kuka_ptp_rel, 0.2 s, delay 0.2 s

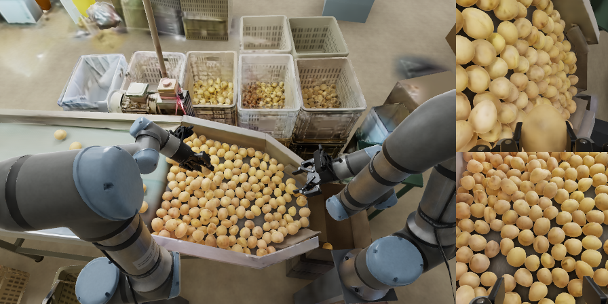R joints -70 -111 -154 23 132 -49, 328 -219 45, 9 75 -66, 99 -17 -5, 79. L joints -86 -99 -130 -54 51 20, 397 109 72, -13 -64 -76, -16 -74 66, 44. Camera -123 36 950, 56 -1 -83, -6 -100 -3

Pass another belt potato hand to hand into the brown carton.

R: PTP_REL {A1 3.48, A2 -2.60, A3 2.66, A4 5.67, A5 -2.02, A6 4.84}
R: GRIP(78.9)
L: PTP_REL {A1 -2.64, A2 -2.35, A3 0.02, A4 5.18, A5 -1.87, A6 -4.20}
L: GRIP(3.6)
